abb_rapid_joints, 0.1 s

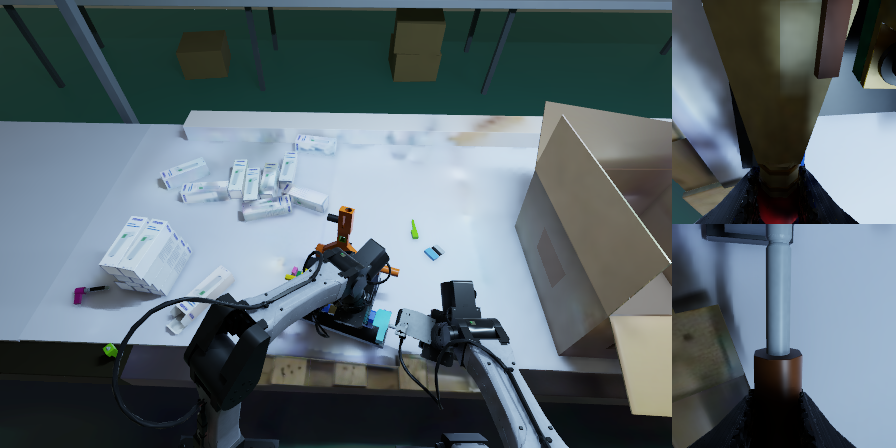R joints 2 67 41 -45 -7 -71, 245 -199 89, 33 14 -93, 92 -29 28, 20. L joints -41 110 86 -56 6 -114, 291 -47 92, 6 -20 -98, 95 -30 12, 20. Camera -53 -8 872, 62 3 -78, 4 -100 -1
T_ROB_R: MoveAbsJ [2.3,67.0,41.5,-44.6,-7.3,-71.3], vmax, fine, tool0;
T_ROB_R: g_MoveTo 19.9;
T_ROB_L: MoveAbsJ [-41.2,109.9,86.2,-55.9,6.1,-113.7], vmax, fine, tool0;
T_ROB_L: g_MoveTo 20.3;

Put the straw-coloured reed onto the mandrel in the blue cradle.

T_ROB_R: g_MoveTo 0.0;
T_ROB_L: MoveAbsJ [-40.9,110.2,85.3,-54.4,6.4,-113.5], vmax, fine, tool0;
T_ROB_L: g_MoveTo 0.0;
